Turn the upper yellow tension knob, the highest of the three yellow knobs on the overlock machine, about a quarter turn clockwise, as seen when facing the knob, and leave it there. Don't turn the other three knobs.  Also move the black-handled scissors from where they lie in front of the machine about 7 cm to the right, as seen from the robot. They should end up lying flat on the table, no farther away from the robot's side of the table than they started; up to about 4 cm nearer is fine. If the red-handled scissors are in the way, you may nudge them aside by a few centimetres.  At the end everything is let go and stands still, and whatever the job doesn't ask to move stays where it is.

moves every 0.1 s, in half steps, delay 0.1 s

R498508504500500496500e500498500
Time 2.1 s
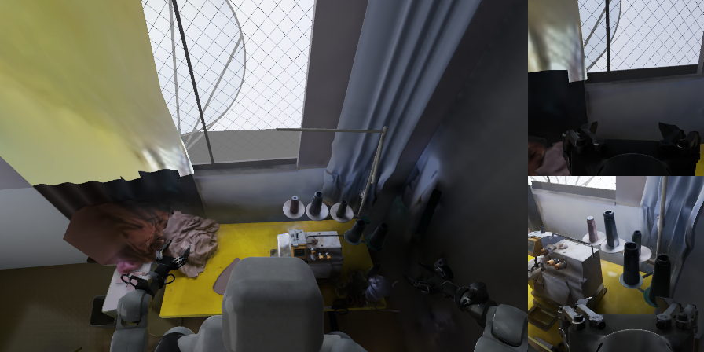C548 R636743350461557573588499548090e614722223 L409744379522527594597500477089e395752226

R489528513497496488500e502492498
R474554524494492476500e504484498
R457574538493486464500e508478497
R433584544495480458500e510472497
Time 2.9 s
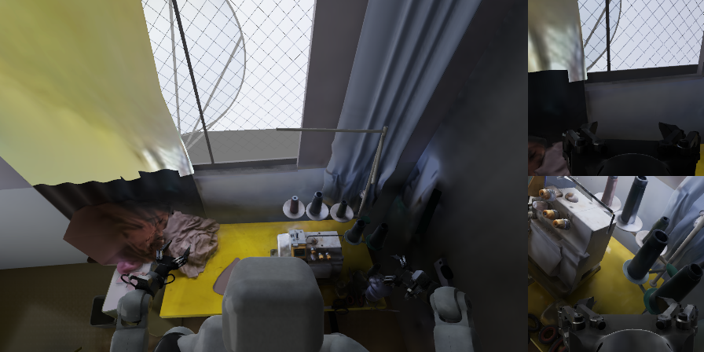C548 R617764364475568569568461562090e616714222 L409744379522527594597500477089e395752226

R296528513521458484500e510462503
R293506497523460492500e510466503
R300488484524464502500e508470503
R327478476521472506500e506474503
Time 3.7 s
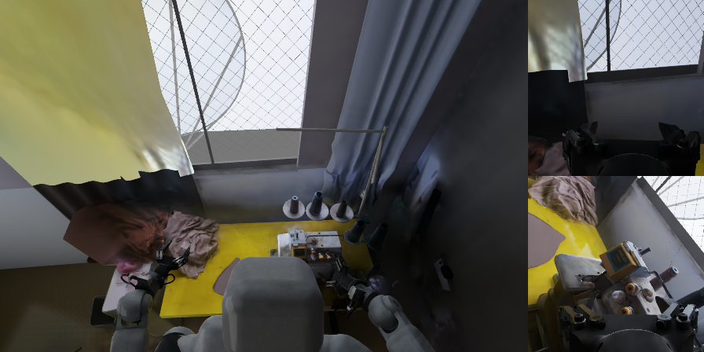C548 R557763364453550573539437568090e618703223 L409744379522527594597500477089e395752226

hold
hold
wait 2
R497504506500502500460
R493506513502506500460
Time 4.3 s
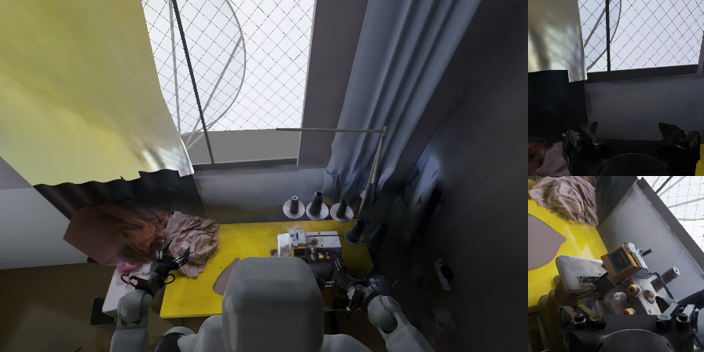C548 R556763364453550573539438568086e619703224 L409744379522527594597500477089e395752226

R482510528506512502460
R475516538510518503470
R467520541512520505482
R465520543510522505491
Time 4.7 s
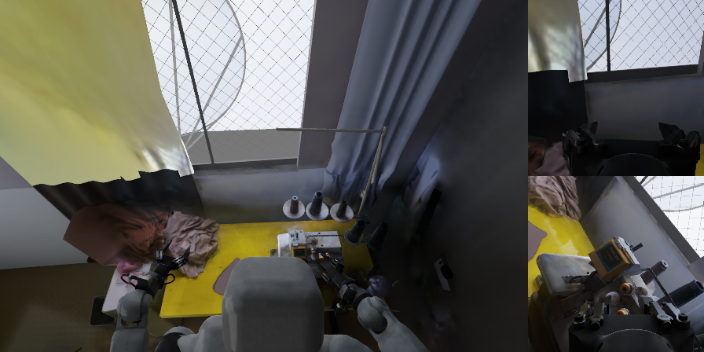C548 R555765371462545581548434558037e623705231 L409744379522527594597500477089e395752226

R471518535510520503500
R474512528510516503500
R484512521508516503500
R490508521508514501500
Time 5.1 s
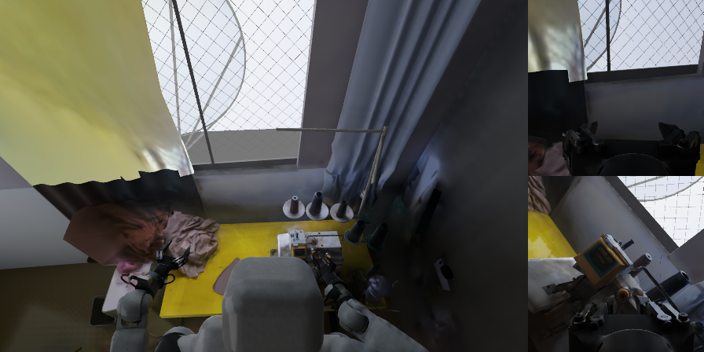C548 R552768378476537590558432544032e629708247 L409744379522527594597500477089e395752226

R491506515504508502500
R493504513502504500500
R501500508
R500500506
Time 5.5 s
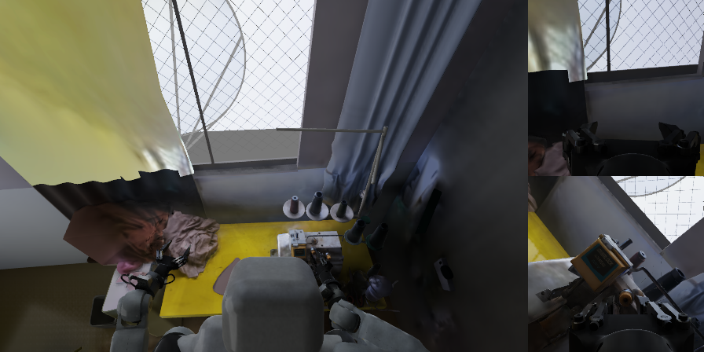C548 R551770380481534592561431539032e631711256 L409744379522527594597500477089e395752226

hold
hold
hold
hold
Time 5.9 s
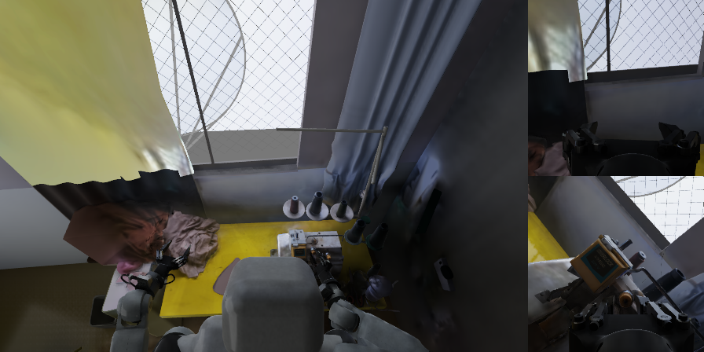C548 R551770381481534592561431538032e631711257 L409744379522527594597500477089e395752226

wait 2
R502500498500500502477
R502498496500502502477
R502500496500502502475
R500502496498502504479
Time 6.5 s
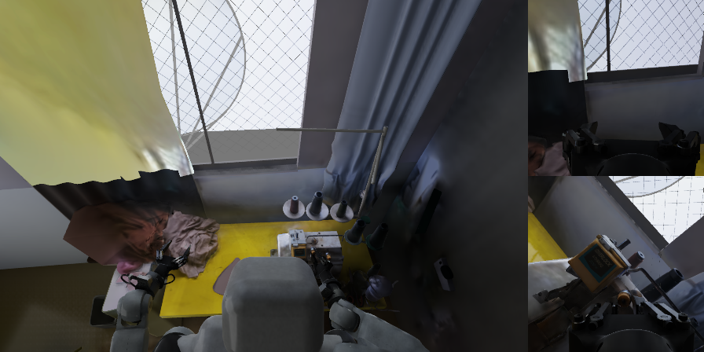C548 R551769381481534592562431538022e631711256 L409744379522527594597500477089e395752226

R500502496497504510479
R500502498497508518479
R500502498495514537490
R500502498490520551490
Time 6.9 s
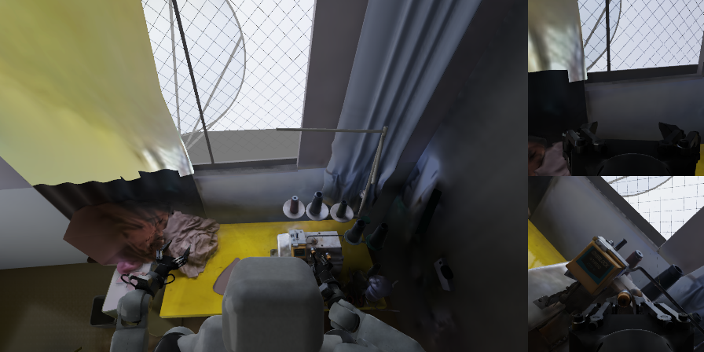C548 R551769381481533593570438536023e630715253 L409744379522527594597500477089e395752226

R502502498487528567490
R500502498486532577490e435592417
R500502498487534581490
R500502498487534583490
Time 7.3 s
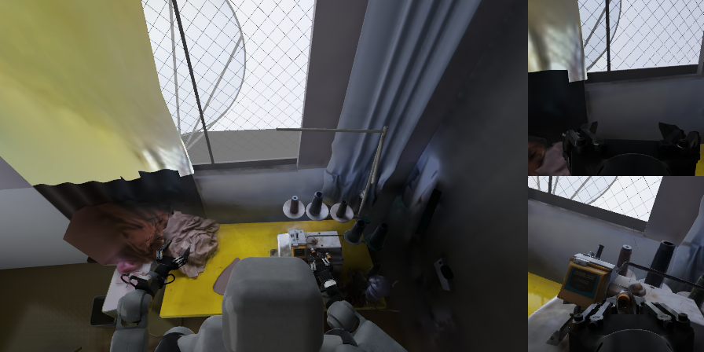C548 R551769381484532593595481523023e621728241 L409744379522527594597500477089e395752226

R500502498487534583490
R500500498487534583490
R500500498488530573490
R500498498491526561490e417556461
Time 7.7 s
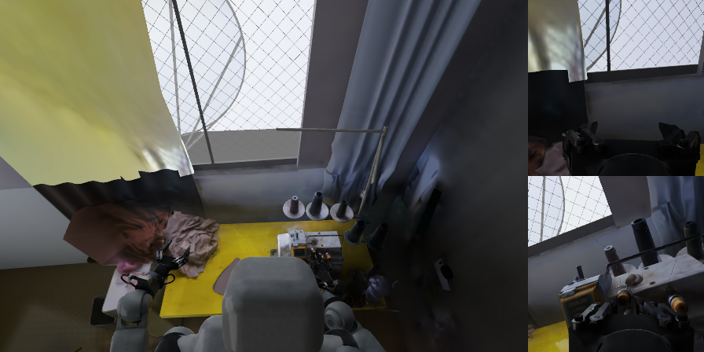C548 R551769381487533593592538499023e606743230 L409744379522527594597500477089e395752226

R500498498494520545490e433542471
R500498500496514530490
R502498500499506516490
R502498500500502506490
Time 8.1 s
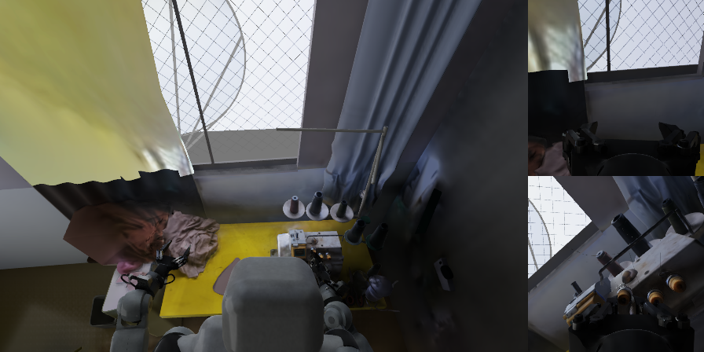C548 R551769381489534593577562487022e595750225 L409744379522527594597500477089e395752226

hold
hold
hold
R502498500500500500514
R502498500500500500510
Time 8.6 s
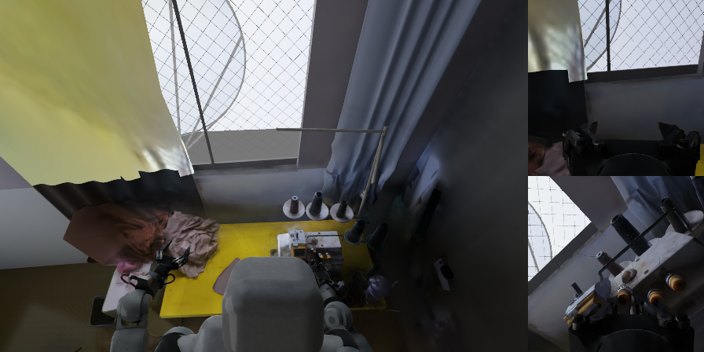C548 R551769381488534593576563487022e594750225 L409744379522527594597500477089e395752226

R502498500500500500509
R500498498
R499496492500496500500
R499492486500490500500
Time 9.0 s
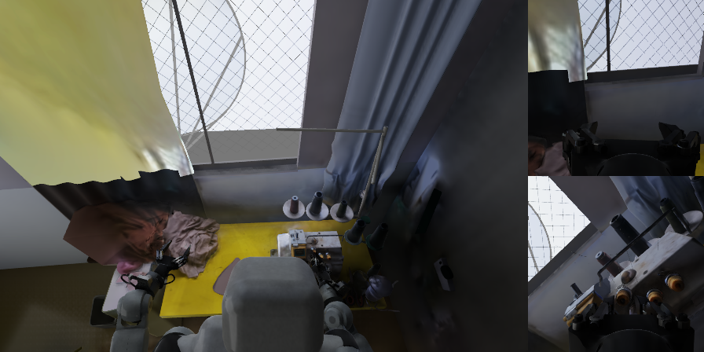C548 R551769380488534593576563487031e595749224 L409744379522527594597500477089e395752226

R502492472500480498500
R507490459500472494500
R520506450500462480500
R532518449501454468500
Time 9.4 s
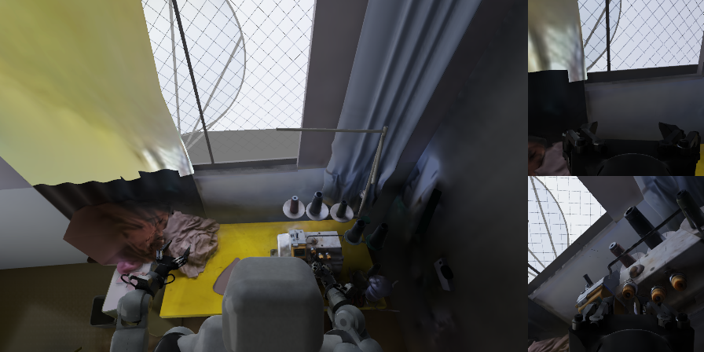C548 R550766375472532590578562502031e600738219 L409744379522527594597500477089e395752226

R544538452501454460500
R547538458503454458500
R543544458503452458500
R543546458503452458500
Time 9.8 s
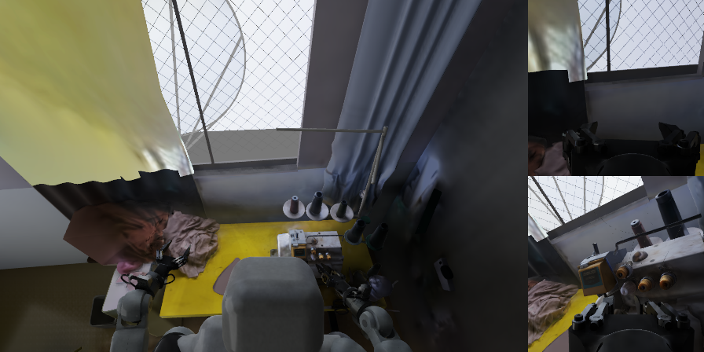C548 R556771365452540578586540533031e610720218 L409744379522527594597500477089e395752226

R545554458499452458500
R545558458497454458500
R547570460495454458500
R545582458491452459500
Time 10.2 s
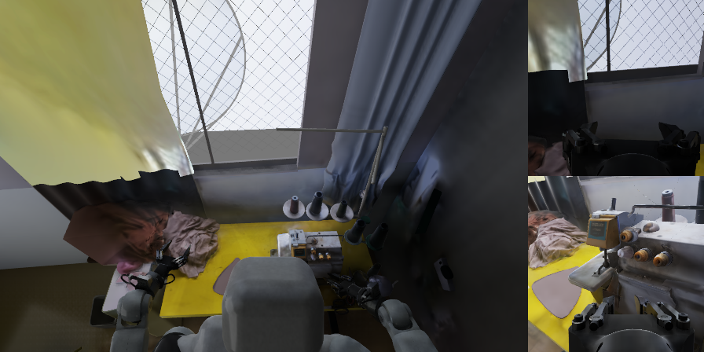C548 R564782356442555560577515561031e618709225 L409744379522527594597500477089e395752226

R547592460487452459500
R545596460485454459500
R543598460485454459500
R541598459485452461500
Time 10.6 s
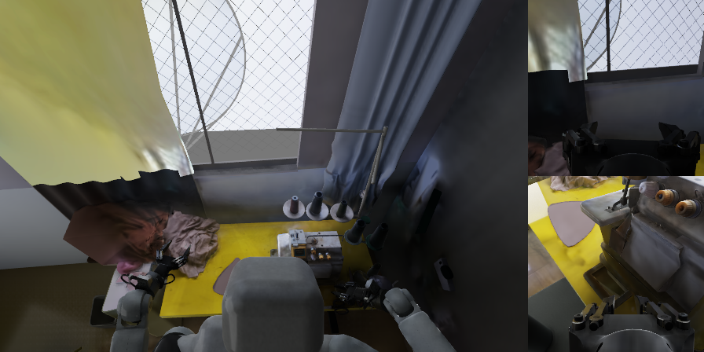C548 R573801347446577535556502583031e627702239 L409744379522527594597500477089e395752226

R535588461485458465500
R531580463487462469500
R518554474490474479500
R511534483493484487500
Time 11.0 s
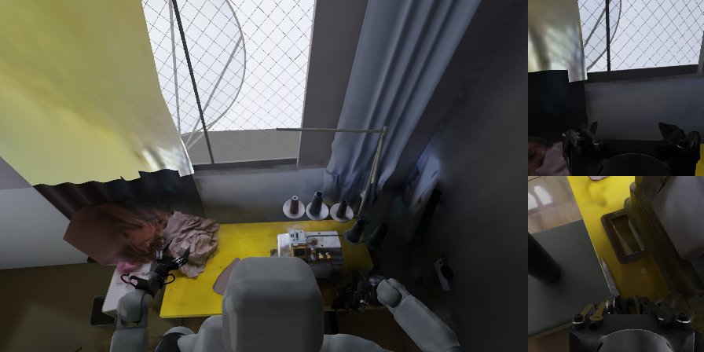C548 R580817340459590514531499595031e632698254 L409744379522527594597500477089e395752226

R503516492498492494500
R502508496
hold
hold
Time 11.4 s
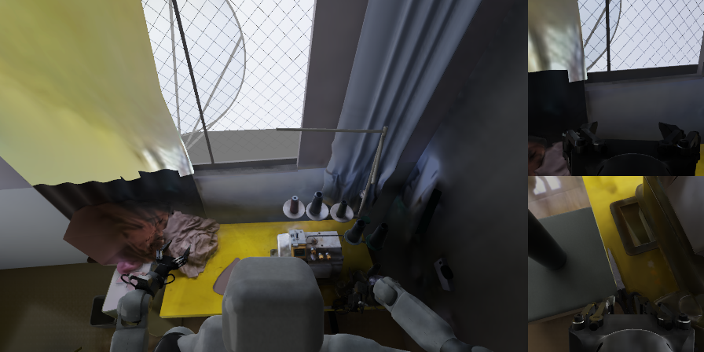C548 R581820338462592510526500597031e633697259 L409744379522527594597500477089e395752226

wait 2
R496508500500494496500
R492516501500488494500
R482532503497476490500
R476546504497466486500
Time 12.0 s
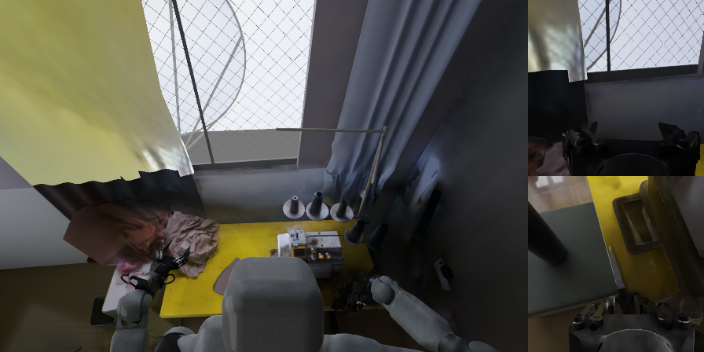C548 R581822339464593508520499598031e634697263 L409744379522527594597500477089e395752226

R474548504497466486500
R474548500497470488500
R484540499497482492500
R490532497498492498500
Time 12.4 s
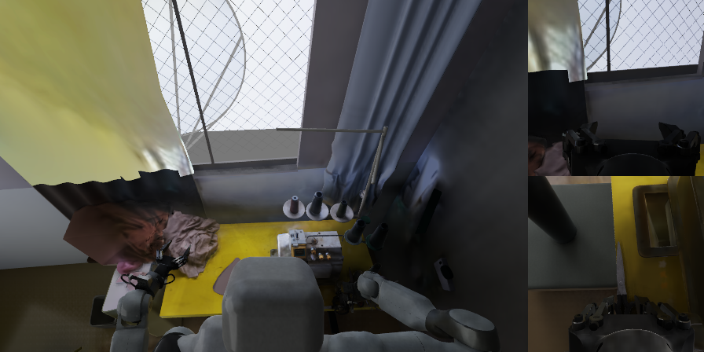C548 R576831340472596501500499600031e634696281 L409744379522527594597500477089e395752226

R496520496
R500514496
R498506500
hold
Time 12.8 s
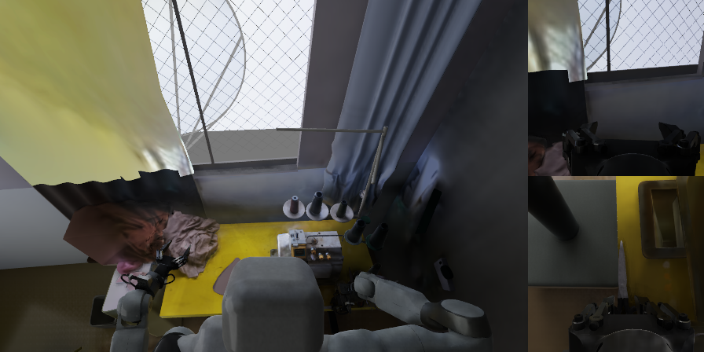C548 R576835339472596499498500600031e633696287 L409744379522527594597500477089e395752226

hold
hold
hold
R502500498500500500477
R502500496500500500477
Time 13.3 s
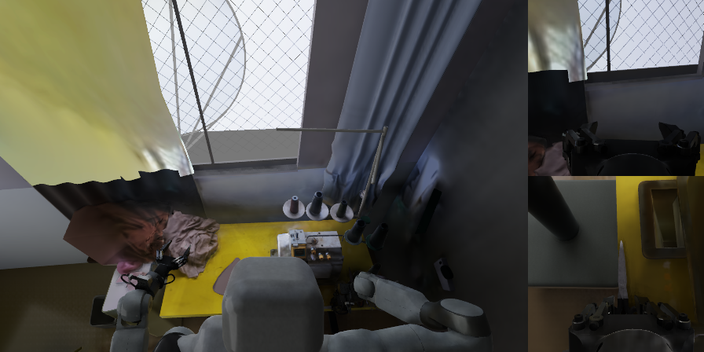C548 R575835339472596499498500600028e633696287 L409744379522527594597500477089e395752226

R502502498500500500475
R500502498500500500484
R504498498500504500485
R508496497500508500485
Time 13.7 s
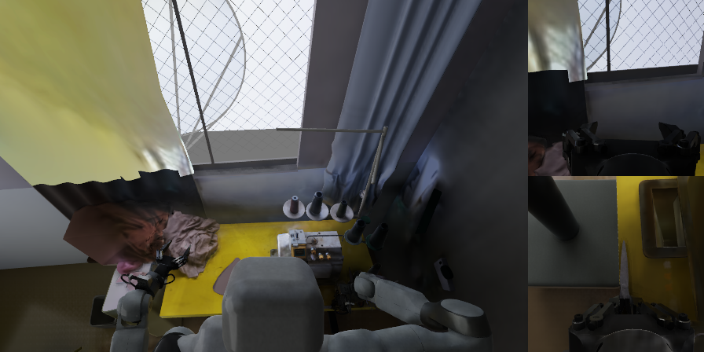C548 R576835339472596499498500600017e633696286 L409744379522527594597500477089e395752226

R517494493500518500490
R523490492502526500490
R535492485502534500490
R543496480500540500490
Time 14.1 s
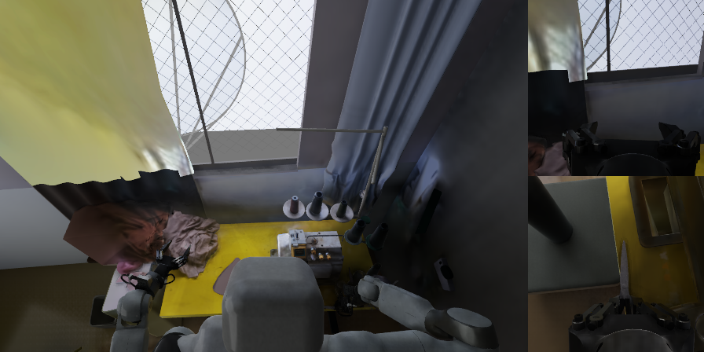C548 R580835338473596503512500599017e634696280 L409744379522527594597500477089e395752226

R549498480500524500490
R547498484500506502490
R538498497500488500490
R531498510502476498490
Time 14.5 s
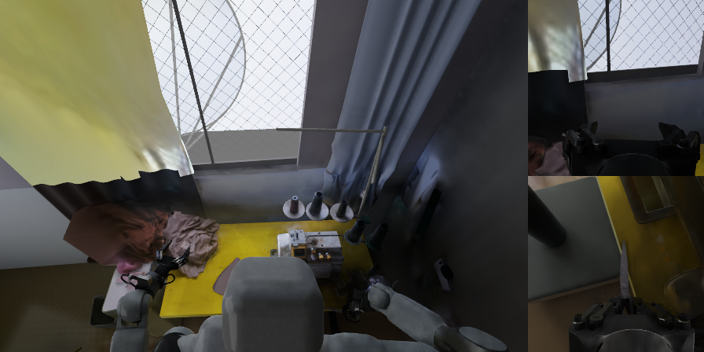C548 R588835333473596505523501597017e634696270 L409744379522527594597500477089e395752226

R518496521502470500490
R514496521502470500490
R512496523502470500490
R508498523502470500490
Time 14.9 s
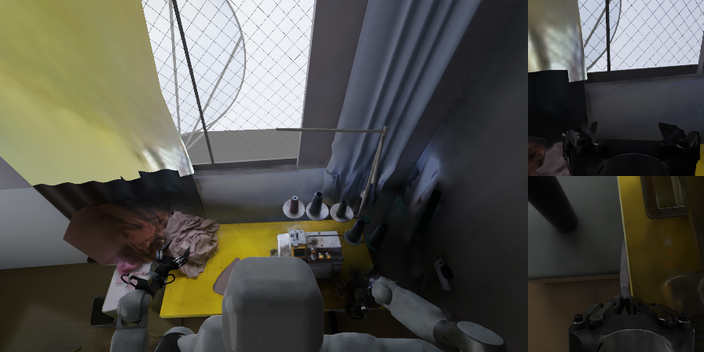C548 R592834335472596500503501600017e634696273 L409744379522527594597500477089e395752226

R508498525502468498490
R508498523500468498490
R505502518500480500490
R505506512502492500490
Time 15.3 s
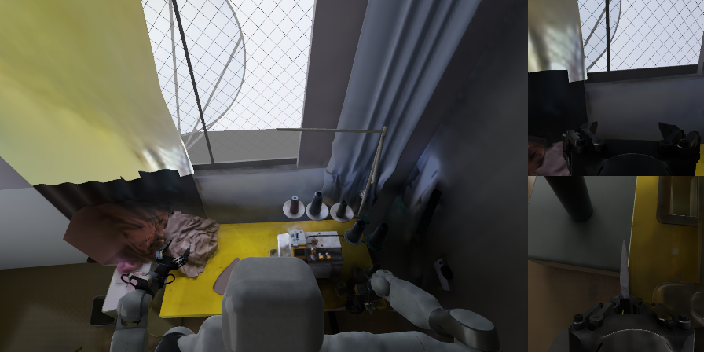C548 R593834339472596495482500598017e634696280 L409744379522527594597500477089e395752226

R502506504
R500504498
hold
hold
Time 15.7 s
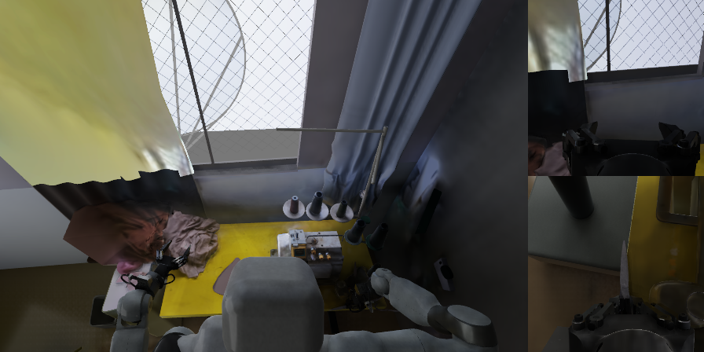C548 R593835340472596495480499598017e634695282 L409744379522527594597500477089e395752226

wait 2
R500500500500498498514
R500500500500498500510
R498498500500500500508
hold
R500492500
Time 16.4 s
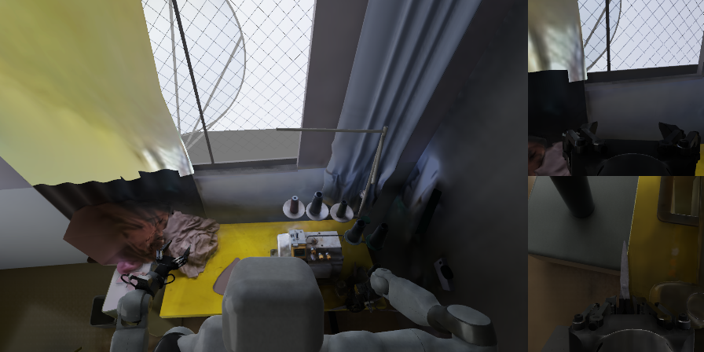C548 R593835339473596495480500598025e634695282 L409744379522527594597500477089e395752226

R500486500
R498466500
R496450500
R502434478
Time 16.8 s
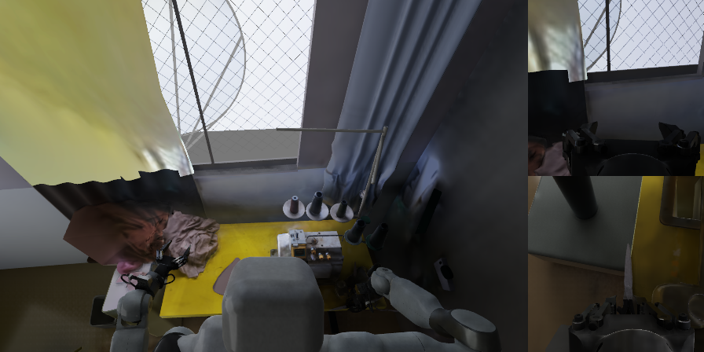C548 R593831338473596493479501598025e634696277 L409744379522527594597500477089e395752226

R512424451
R513428439502504502506
R512434445504504502506
R509454463504502502505
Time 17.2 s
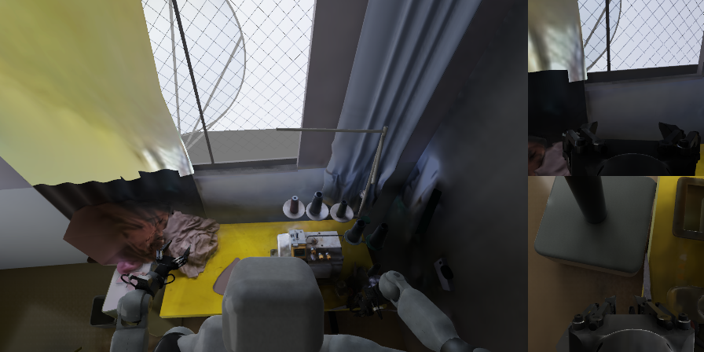C548 R595818327473596493479501598028e633699256 L409744379522527594597500477089e395752226

R508470477
R505486492
R502496498e500494496
hold
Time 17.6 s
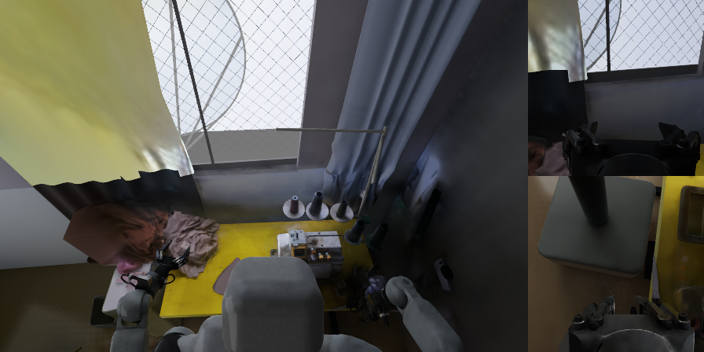C548 R596813323473596495480500598031e630701245 L409744379522527594597500477089e395752226

hold
hold
hold
hold
